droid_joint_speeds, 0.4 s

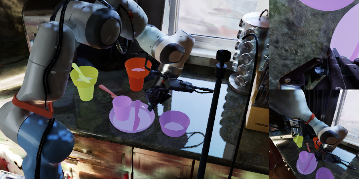R joints -19 27 -8 -106 13 110 -80, 487 -205 25, -29 31 -91, -64 64 42, 3. Camera -547 -463 889, 77 25 -59, 30 -95 0

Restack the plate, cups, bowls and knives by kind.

[0.00, 0.01, 0.00, 0.03, 0.00, -0.02, 0.00, 0.79]
